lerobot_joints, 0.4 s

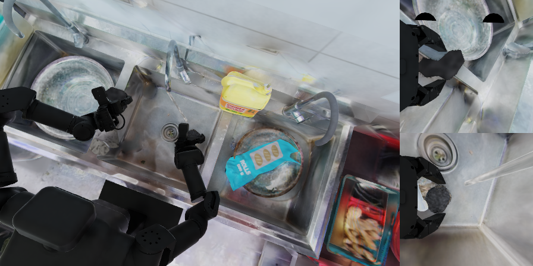R joints -22 -31 53 -80 -61 36 -38, 459 -202 -233, 48 -7 -88, 19 -96 18, 95. L joints -94 40 -131 -122 139 -47 75, 469 203 4, 42 31 -85, 59 -80 0, 90. Camera 318 -288 1087, 12 4 -99, 34 -94 0
{"right_j1.pos": -22.3, "right_j2.pos": -31.4, "right_j3.pos": 53.3, "right_j4.pos": -79.6, "right_j5.pos": -61.4, "right_j6.pos": 35.9, "right_j7.pos": -37.5, "right_grip.pos": 88, "left_j1.pos": -93.6, "left_j2.pos": 40.1, "left_j3.pos": -130.9, "left_j4.pos": -122.3, "left_j5.pos": 138.6, "left_j6.pos": -47.2, "left_j7.pos": 75.0, "left_grip.pos": 83}

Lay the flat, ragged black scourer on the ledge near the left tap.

{"right_j1.pos": -22.3, "right_j2.pos": -31.4, "right_j3.pos": 53.4, "right_j4.pos": -79.5, "right_j5.pos": -61.4, "right_j6.pos": 35.8, "right_j7.pos": -37.5, "right_grip.pos": 82, "left_j1.pos": -93.8, "left_j2.pos": 40.2, "left_j3.pos": -130.6, "left_j4.pos": -122.5, "left_j5.pos": 138.8, "left_j6.pos": -47.4, "left_j7.pos": 75.6, "left_grip.pos": 76}
